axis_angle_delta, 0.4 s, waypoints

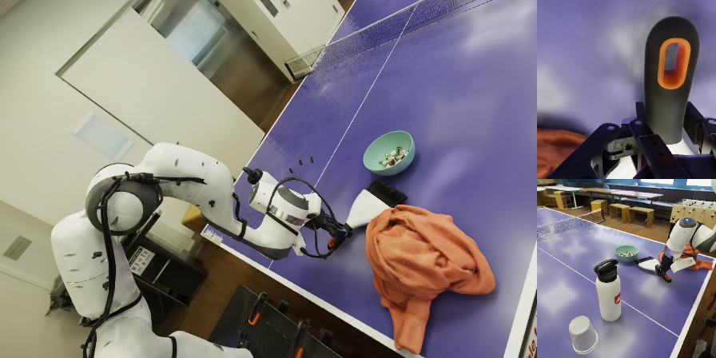R 520 -41 29, 22 -14 -96, 43 90 -4, 38. Camera 249 -692 718, 30 84 -45, 50 -54 -68

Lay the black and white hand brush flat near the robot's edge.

position: -11.9 12.2 2.4; rotation: -0.09 0.09 -0.99 17.1; gripper: 0.0
